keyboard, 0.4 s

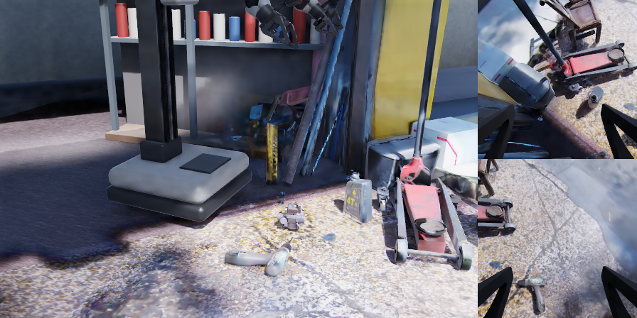R 155 136 1386, 60 65 -46, -40 -25 -88, 89. L 400 136 1903, 74 64 -19, -42 22 -88, 89. Base. Camera 901, 0 34 94, 100 0 0

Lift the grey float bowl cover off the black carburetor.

B 21 2 -0.2
